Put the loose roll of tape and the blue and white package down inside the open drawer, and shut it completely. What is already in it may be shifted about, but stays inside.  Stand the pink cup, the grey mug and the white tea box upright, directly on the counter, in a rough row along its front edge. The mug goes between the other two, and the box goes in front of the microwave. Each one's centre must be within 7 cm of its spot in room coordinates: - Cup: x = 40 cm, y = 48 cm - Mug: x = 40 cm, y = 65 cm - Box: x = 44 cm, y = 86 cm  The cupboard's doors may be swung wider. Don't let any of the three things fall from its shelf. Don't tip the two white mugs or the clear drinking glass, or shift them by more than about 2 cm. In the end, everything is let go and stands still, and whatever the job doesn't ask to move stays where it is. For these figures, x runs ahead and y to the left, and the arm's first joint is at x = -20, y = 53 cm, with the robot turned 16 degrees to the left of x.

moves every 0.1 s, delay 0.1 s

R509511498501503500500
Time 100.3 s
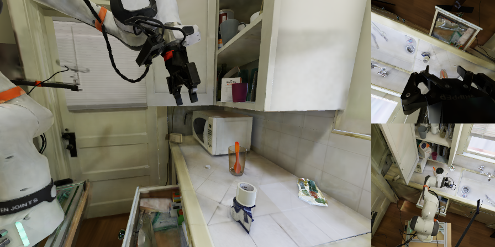C510 R502510361525597500450513586088e370439334

R517523496501505500500
R526533494502508500500
R532540492503510501500
R535541492503511501500
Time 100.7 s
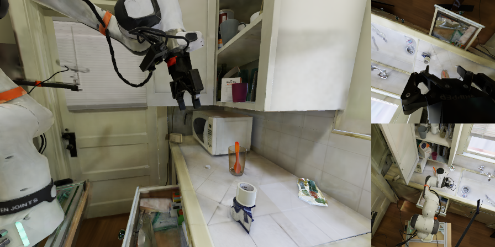C510 R507518359524597499454512588088e375438335

R536541493504511501500
R536539494504511500500
R537537494504511500500
R538535493504512500500
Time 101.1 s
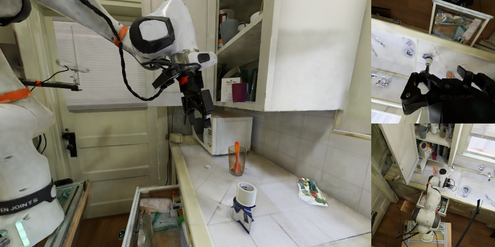C510 R515531357523597499462509592088e386438339

R539535493503512500500
R540535493503512500500
R541536493503512500500
R541537493503511500500
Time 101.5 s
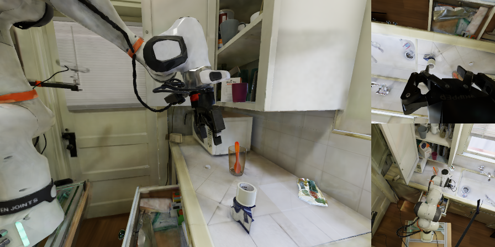C510 R523542355522598500472507596088e397439343

R541537493503511500500
R542537493503511500500
R542537493503512500500
R541535493503511499500
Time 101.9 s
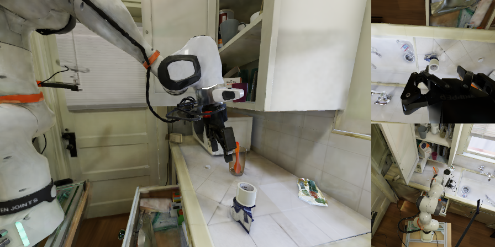C510 R532554353521598500481504598088e410442346

R533526494502509499500
R530522495502508499500
R527517496502507499500
R525514496502507499500
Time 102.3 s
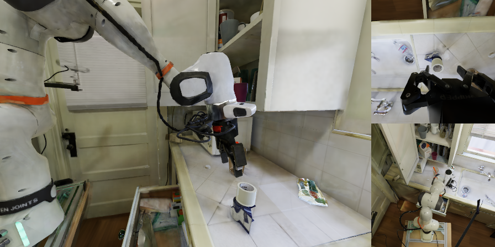C510 R538562351520598500488502599088e419446349

R523512496502506499500
R521511497502505499500
R519509497502505499500
R517508498502504499500
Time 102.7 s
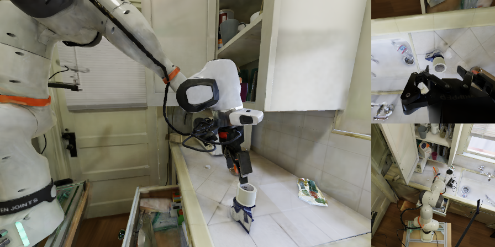C510 R542566350520598500492501600088e424449350

R516507498501504498500
R516506499501504498500
R515506499501504499500
R513504500502503499500
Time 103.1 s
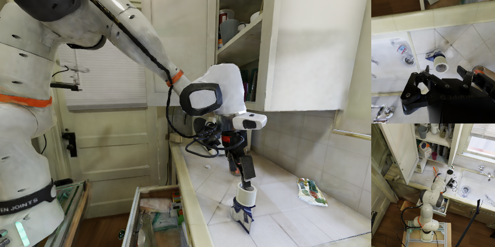C510 R544569350520598500494501600088e426450351

R512502500502503499500
R510500500501502499500
R509499500
R508498500
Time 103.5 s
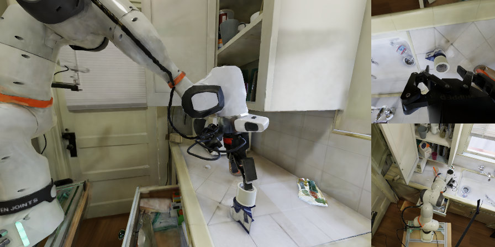C510 R545570349520598500495501600088e428451351

R508498500
R507499500
R505500501
R503501501
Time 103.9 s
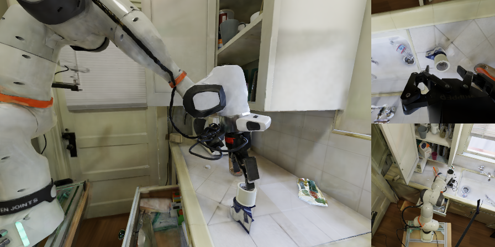C510 R546569349521598500496501600088e428452351

hold
hold
hold
hold
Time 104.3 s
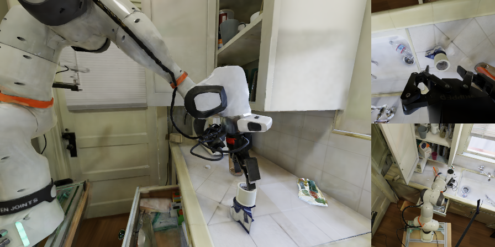C510 R547569350521598500496500600088e429452351

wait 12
R502509501500500502500
R504517503500500503500
R505520503500500504500
R507524502500500503500
R508523500
R508521499
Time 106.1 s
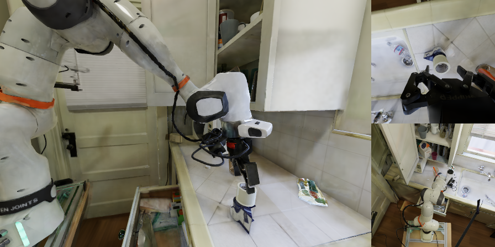C510 R547575350518598501497500600088e432454352

R508517499
R508514500
R508513500
R508513500
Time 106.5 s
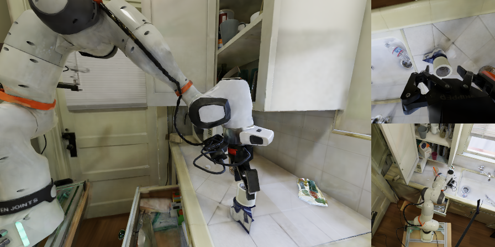C510 R548579351517599501497500600088e435456352

R508513499
R508511499
R508508499
R507506499
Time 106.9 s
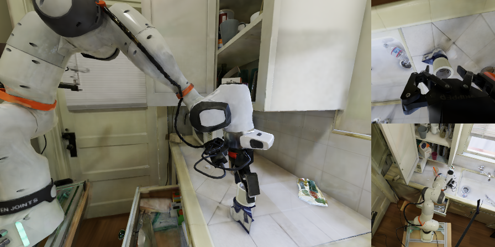C510 R548581351517599501498500600088e436458352

R507504499
R506503499
R506503499500498499460
R505504499500498500460
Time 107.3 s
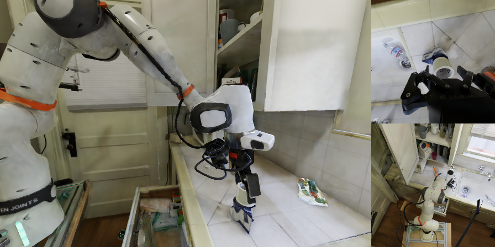C510 R549581351517599501498500600084e437458353

R503503499500498500460
R502502499499499500460
R501500500500499500460
R500500500500499500460
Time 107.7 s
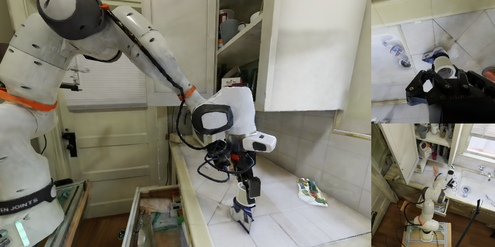C510 R550582350517599501496500600058e437459353

R499500500500500500460
R499499500500500500460
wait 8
R496485501
R493470501
R479467506500498500490
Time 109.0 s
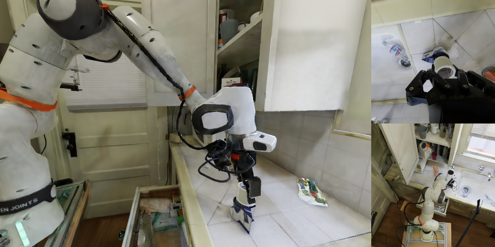C510 R551581350518598501496500600058e436458352

R463470511499496501490
R449478514499494502490
R440487516498493503490
R437493515498493502490
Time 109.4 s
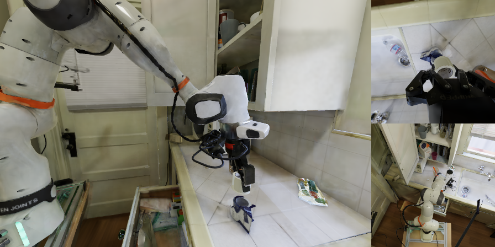C510 R543574355518598503492498600058e429452352

R438496514498493501490
R451497509498495500490
R452497510498494500490
R451496511498494500490
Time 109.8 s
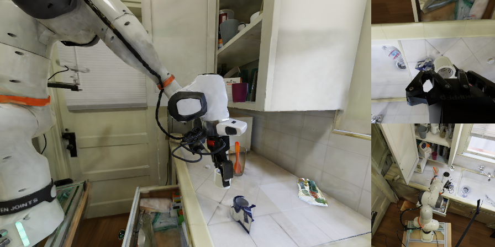C510 R530574359517599504486499599058e420447351

R447497514498494500490
R455496511499495499490
R454496512499496499490
R452496512499495499490
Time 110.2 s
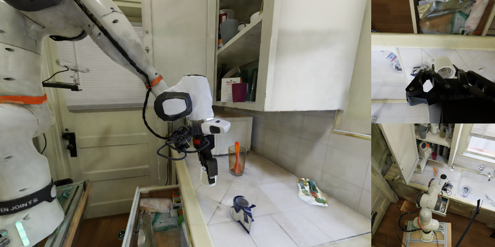C510 R519574364516599504480499598058e413443350

R448497514499495499490
R456496512499496499490
R455496513499497499490
R453496513499496499490
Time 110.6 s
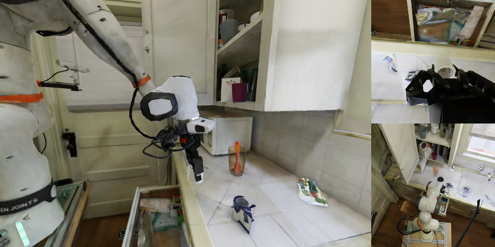C510 R507574368516599505474499597058e405441348

R448497515499496499490
R457497512499497499490
R456500512500497498490
R455503513500497498490
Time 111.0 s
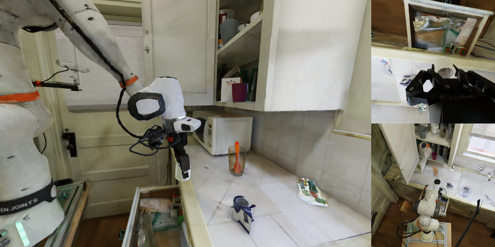C510 R496574372515599506469499595058e398439346

R451507515499496499490
R459506512499497499490
R463513512499497499490
R466521511
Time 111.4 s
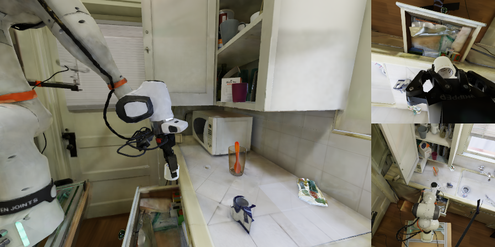C510 R485577377515599506465499594058e394438345

R464529512500498499490
R471525510
R478532509
R485538508
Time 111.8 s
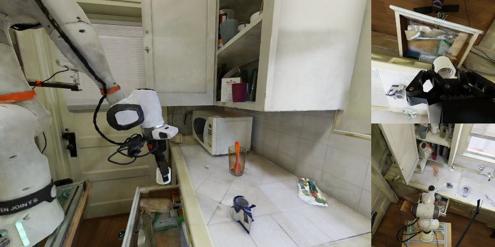C510 R477584379516598507462499593058e396439347

R487546508499500500490
R489540507
R492543507
R495545507
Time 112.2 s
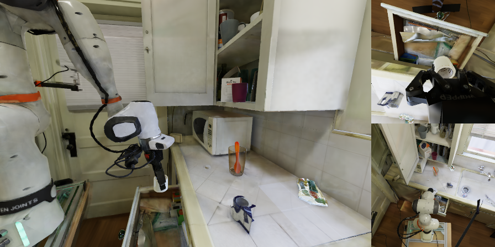C510 R475595380516598507462500592058e405441352

R497550508
R498542508
R499545509
R500547510
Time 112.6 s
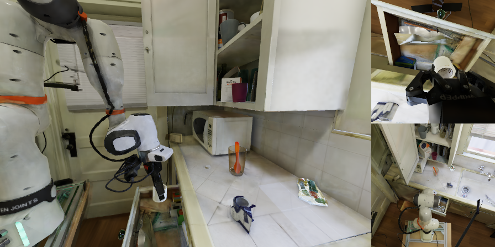C510 R474606381516598506462500592058e418447358

R500551511
R500543510
R500545510
R500547510
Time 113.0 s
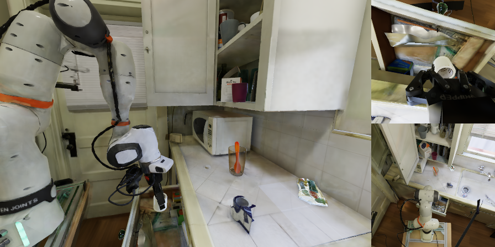C510 R474618382516599506461501592058e429456365

R500549510
R499543509
R499540508
R500535508501503500490
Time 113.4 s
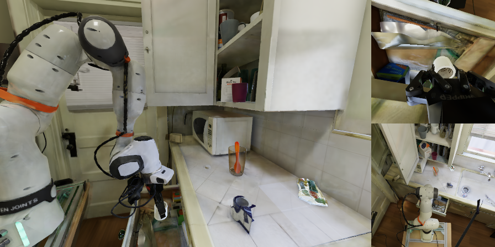C510 R473630383516599506461501592058e438466370

R500530508
R500526507
R500522506
R500518506
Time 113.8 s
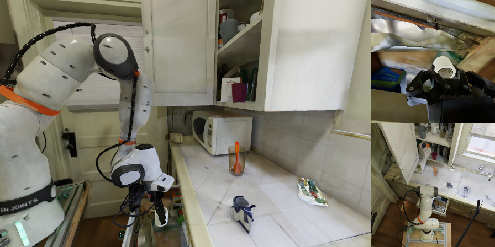C510 R474637384516599506462500592058e443473373

R500516506
R499514505
R499513505
R498513505
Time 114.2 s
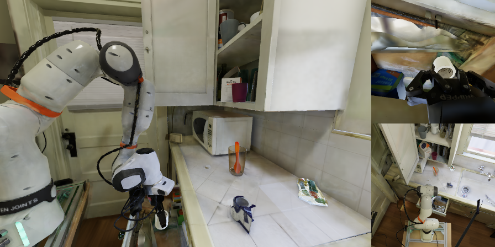C510 R474641384516599506462500592058e446477374

R498511505
R499508504
R499505504
R499503504
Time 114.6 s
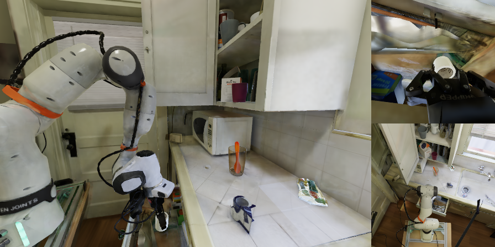C510 R474643384515599506462500592058e447479375

R498502504
R498502503
R498502503
R499501502
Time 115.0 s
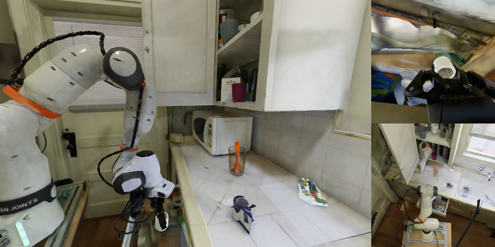C510 R473643385516599507463500593058e447480375

hold
hold
R501500498
R501500497
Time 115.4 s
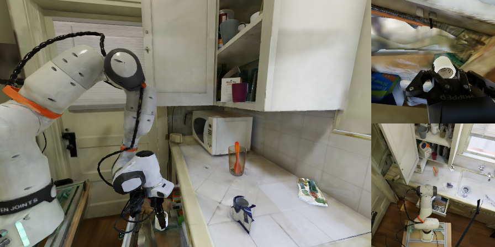C510 R473643386516599507464500593058e447480376

R501500497
R501500498
hold
hold
hold
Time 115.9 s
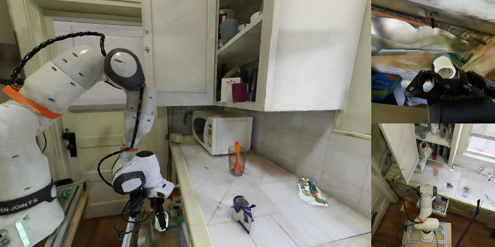C510 R473643385516599506464500593058e447480376

hold
R500500500500499500522
R500500500500499500522
R500500500500499500522
R500500500500499500516
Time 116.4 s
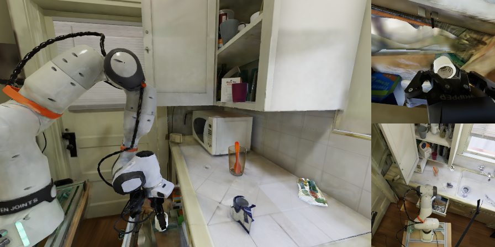C510 R474643385516599506464500593073e447480376

R500500500500499500506
hold
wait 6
R499484500
R498468500
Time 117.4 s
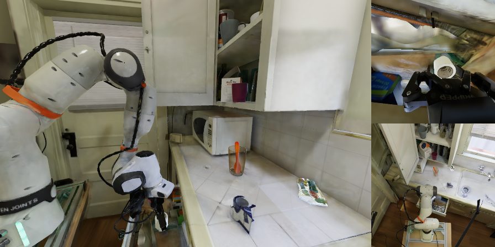C510 R474643385516598506463500593080e446478375

R497444499500500500508
R493424497499500501508
R491411492499501502506
R488428491499501503500
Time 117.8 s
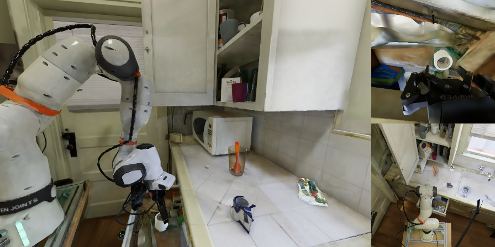C510 R477630386518598507463500593088e439468372

R487426487499501503500
R487425484499501504500
R490418482499502504500
R492411480499502503500
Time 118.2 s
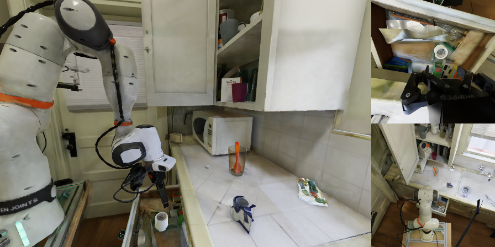C510 R477610385517598506464500593088e422451362

R491431482
R489431481499502502500
R495433479499507502500
R504429475499511502500
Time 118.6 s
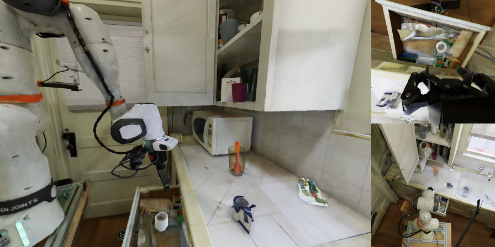C510 R479590381516599506465500594088e403441350

R515438473500518502500
R524451473500522502500
R522469478499520502500
R527486480499522502500
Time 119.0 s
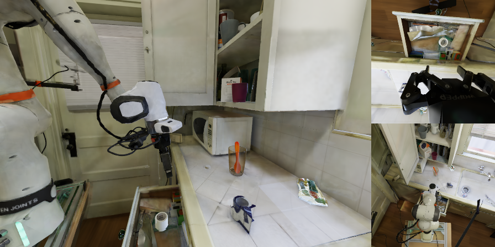C510 R486574375518598504481499598088e391438343

R531498481499525502500
R524503485499520503500
R529507485498521503500
R534508485498524504500
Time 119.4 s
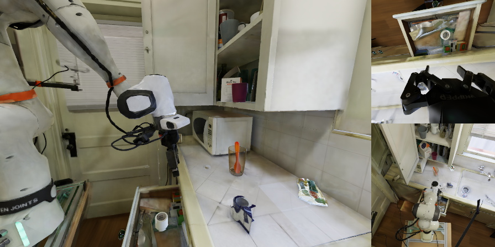C510 R494572370519598501500499600088e394438344

R527506488498520503500
R531507486498521503500
R534507485499524503500
R527506488499520503500
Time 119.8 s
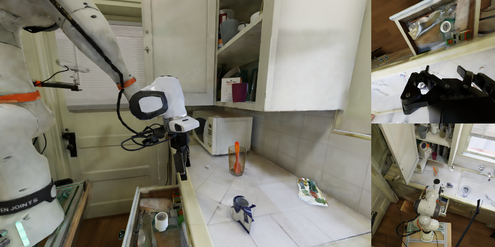C510 R504574366519598497520499598088e402440347

R531506486499522503500
R535507484499524503500
R528505487499520503500
R532506485499521503500
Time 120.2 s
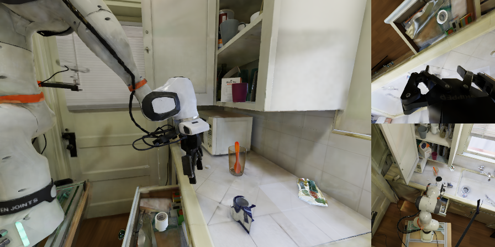C510 R514575362518598494539498592088e410442348

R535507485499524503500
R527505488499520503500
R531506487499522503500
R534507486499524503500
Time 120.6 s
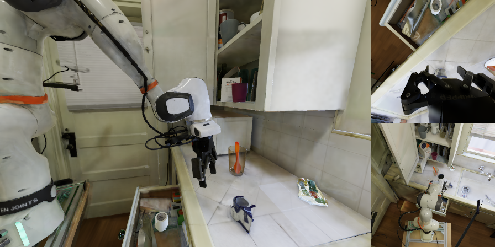C510 R523576358516598491555498583088e417445350

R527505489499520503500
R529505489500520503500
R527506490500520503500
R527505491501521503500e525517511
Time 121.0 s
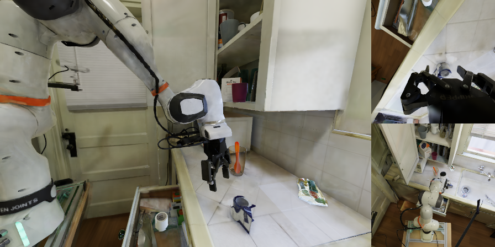C510 R532577354515598487569499572088e424449352

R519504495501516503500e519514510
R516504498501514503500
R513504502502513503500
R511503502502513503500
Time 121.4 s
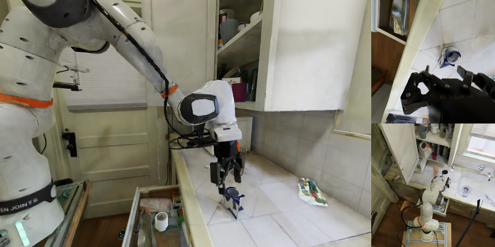C510 R538578350513598485577499563088e429453354

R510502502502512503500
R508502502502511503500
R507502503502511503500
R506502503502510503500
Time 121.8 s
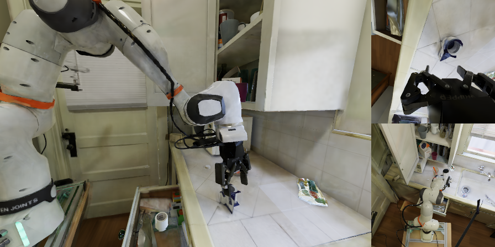C510 R542578349512598484582499557088e432455355

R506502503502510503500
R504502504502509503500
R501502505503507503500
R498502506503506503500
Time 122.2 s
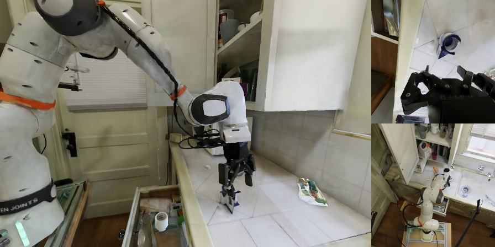C510 R545579348512598483585499553088e434456355

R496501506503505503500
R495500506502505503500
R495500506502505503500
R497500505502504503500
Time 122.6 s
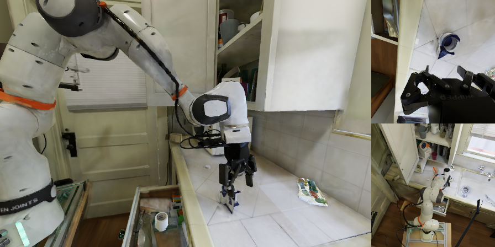C510 R544579349510598484586499551088e434457355

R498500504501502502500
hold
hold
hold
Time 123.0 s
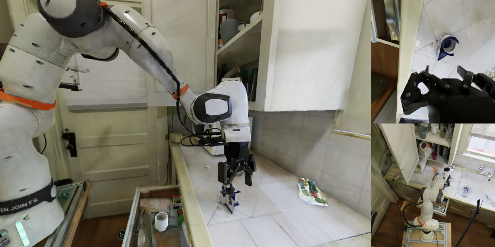C510 R544579350508598485587500550088e434457356

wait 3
R496499513500502500500
R493497526500504500500
R489496539500506500500
R487494545500506500500
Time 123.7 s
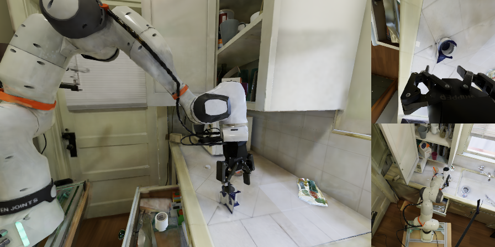C510 R543579356508599485589500547088e434457357

R489494532500504500500
R492506522500504500500
R493515512499504499500
R495518506499503500500
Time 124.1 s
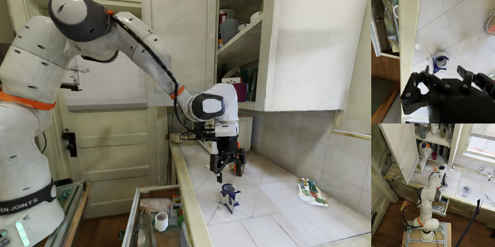C510 R540580366507599485591501542088e434458361

R497523502
R500523499
R503521498
R505519498501500497500
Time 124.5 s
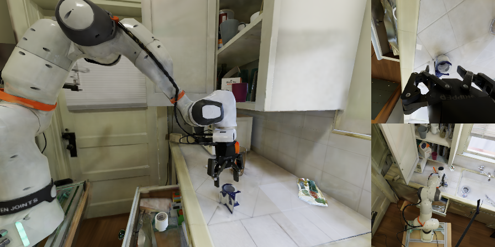C510 R539586366504598483591503541088e435460362

R505515498501500497500
R505513498501500497500
R505511498501499497500
R505511498502499497500
